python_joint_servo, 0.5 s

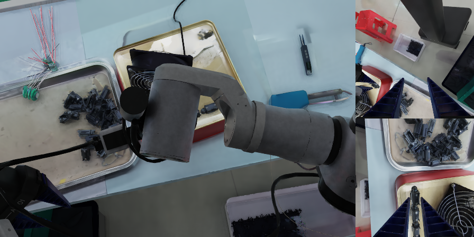R joints -62 -18 53 -86 -39 88 -119, 416 23 78, 24 15 -96, 96 11 26, 22. L joints -45 80 -49 -98 122 76 -130, 276 214 162, -32 -55 -77, -41 81 -41, 46. Camera 157 36 855, 32 -7 -94, -22 -97 0
right.servo_j([-1.084, -0.314, 0.932, -1.504, -0.689, 1.536, -2.073])
right.gripper.move(0.022)
left.servo_j([-0.791, 1.390, -0.856, -1.706, 2.124, 1.318, -2.274])
left.gripper.move(0.046)

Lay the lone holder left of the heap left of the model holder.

right.servo_j([-1.109, -0.469, 0.882, -1.816, -0.815, 1.712, -1.960])
right.gripper.move(0.060)
